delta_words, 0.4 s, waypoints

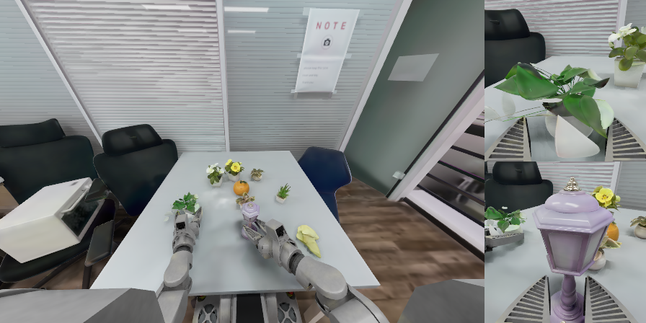R 35 562 371, -50 41 76, 84 0 55, 48. L -277 610 480, -25 26 93, 97 1 25, 105. Base. Camera 632, 0 53 85, 100 0 0

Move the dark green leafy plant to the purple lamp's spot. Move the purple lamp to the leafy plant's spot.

R left 7 down 6 away 13 tipaway 0 close 18 L left 4 up 1 away 19 tipaway 0 close 19
